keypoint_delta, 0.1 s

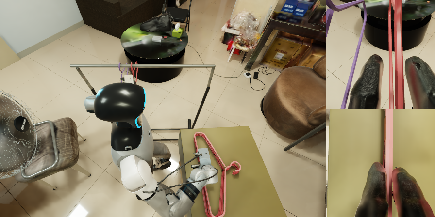R 187 789 226, 2 87 49, 100 -7 7, 6. L -192 698 701, -4 32 95, 100 0 4, 21. Camera 1584, 0 81 58, 100 0 0

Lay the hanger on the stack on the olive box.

R498509502506500499494501498 L500508503508502499499502500
